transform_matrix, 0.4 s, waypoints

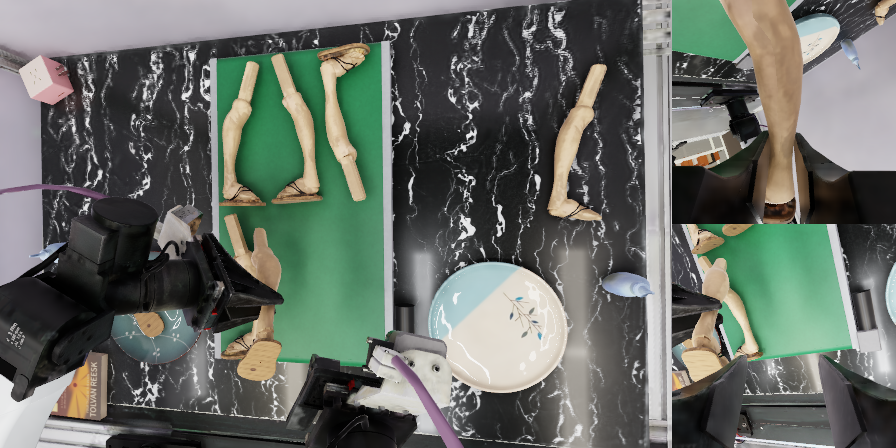R 296 -117 281, 58 17 -80, -25 -89 -38, 59. L 352 -8 221, -5 -60 -80, 73 -56 38, 21. Camera 453 -198 705, -1 20 -98, -1 -98 -20
right matrix: 0.775 -0.254 0.579 0.296 -0.420 -0.891 0.171 -0.117 0.473 -0.376 -0.797 0.281; gripper: 0.059
left matrix: 0.678 0.733 -0.050 0.352 0.566 -0.564 -0.601 -0.008 -0.469 0.379 -0.798 0.221; gripper: 0.021

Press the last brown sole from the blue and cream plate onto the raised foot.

right matrix: 0.810 -0.187 0.556 0.316 -0.368 -0.901 0.232 -0.155 0.458 -0.392 -0.798 0.260; gripper: 0.046
left matrix: 0.754 0.655 -0.060 0.334 0.556 -0.684 -0.472 -0.011 -0.350 0.322 -0.880 0.204; gripper: 0.000
